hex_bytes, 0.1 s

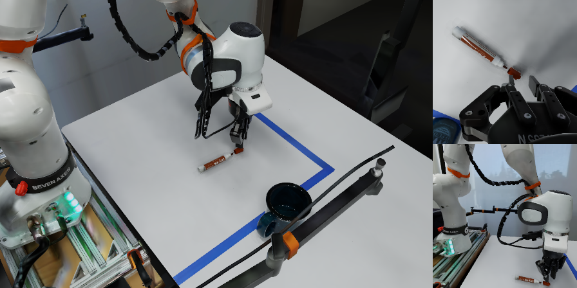R 71 759 727, 2 100 1, 34 -1 94, 33. Camera 804, 0 73 68, 100 0 0

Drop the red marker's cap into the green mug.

8008008007F97FE5909DB
